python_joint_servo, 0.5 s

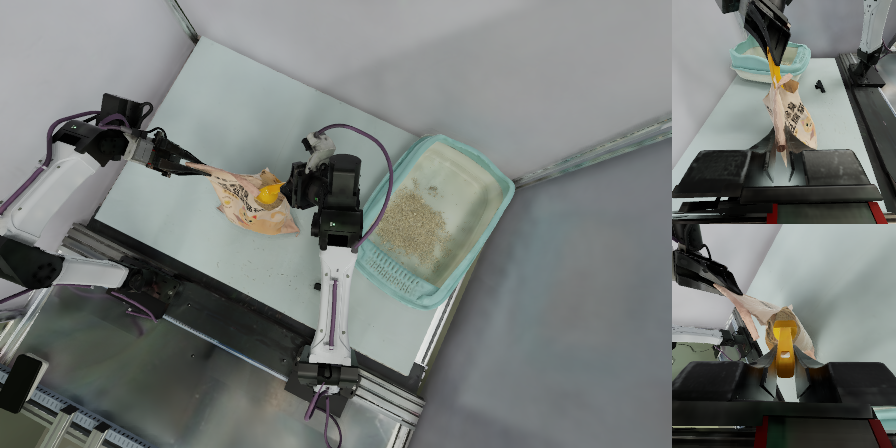R joints 21 118 115 -45 -47 5, 412 -9 254, 17 84 -51, 65 -49 -59, 21. L joints 7 99 80 -52 83 75, 362 188 252, 16 -98 -11, -98 -16 -8, 11. Camera 313 -176 907, 11 4 -99, 44 -90 1
right.servo_j([0.369, 2.058, 2.010, -0.777, -0.812, 0.094])
right.gripper.move(0.021)
left.servo_j([0.116, 1.723, 1.403, -0.909, 1.445, 1.310])
left.gripper.move(0.011)

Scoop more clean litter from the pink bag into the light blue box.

right.servo_j([0.388, 2.157, 2.143, -0.935, -0.697, 0.329])
right.gripper.move(0.000)
left.servo_j([0.102, 1.690, 1.378, -0.862, 1.420, 1.292])
left.gripper.move(0.000)
